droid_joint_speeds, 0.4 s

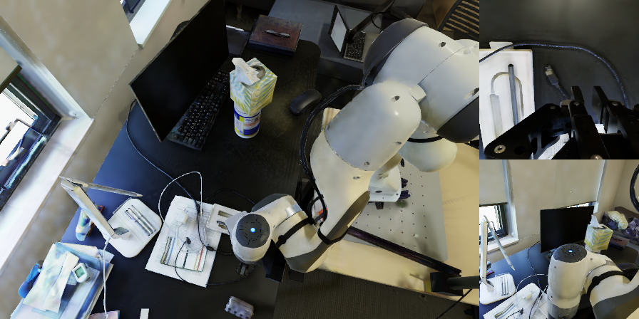R joints 45 15 1 -139 1 156 52, 340 363 116, 0 2 -100, 9 100 2, 17. Camera 340 475 1015, 10 -44 -89, -98 -22 0

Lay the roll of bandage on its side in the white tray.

[0.28, 0.30, 0.00, 0.63, -0.04, -0.34, 0.37, 0.20]
